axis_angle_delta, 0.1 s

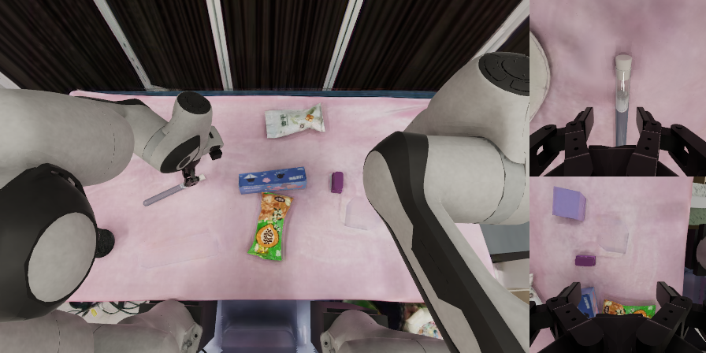R 332 -252 313, -1 0 -100, -100 1 1, 85. L 426 253 65, -15 31 -94, -86 -50 -3, 49. Camera 131 -13 870, 35 2 -94, 4 -100 -1

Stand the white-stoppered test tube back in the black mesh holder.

left position: -0.9 -0.3 0.2; rotation: -0.29 0.93 -0.23 2.1
